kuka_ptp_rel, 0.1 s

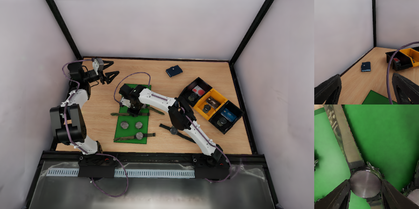R joints 56 142 124 -62 -3 -15, 280 133 29, 5 16 -99, 95 -31 0, 39. L joints 12 88 53 35 72 4, 396 222 297, 50 -87 -1, -86 -50 -8, 65. Camera -203 19 972, 50 -2 -87, 1 -100 3

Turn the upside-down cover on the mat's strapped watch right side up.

R: PTP_REL {A1 0.04, A2 0.16, A3 0.30, A4 0.00, A5 0.00, A6 0.12}
R: GRIP(33.4)
L: GRIP(65.8)
